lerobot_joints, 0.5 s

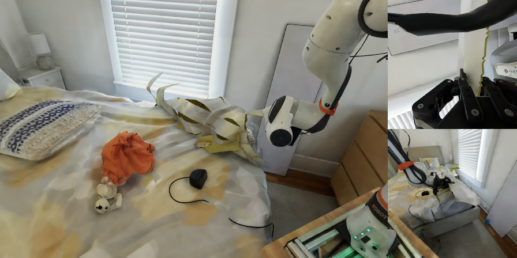R joints 35 25 -25 -142 -121 123 94, 559 -82 213, 71 -64 -29, -5 36 -93, 18. Camera -68 646 712, 75 -35 -56, -40 -91 4
{"j1.pos": 34.7, "j2.pos": 25.3, "j3.pos": -24.7, "j4.pos": -141.6, "j5.pos": -121.2, "j6.pos": 123.0, "j7.pos": 94.4, "grip.pos": 21}

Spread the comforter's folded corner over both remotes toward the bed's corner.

{"j1.pos": 32.6, "j2.pos": 28.3, "j3.pos": -25.4, "j4.pos": -139.8, "j5.pos": -124.5, "j6.pos": 123.8, "j7.pos": 97.7, "grip.pos": 0}
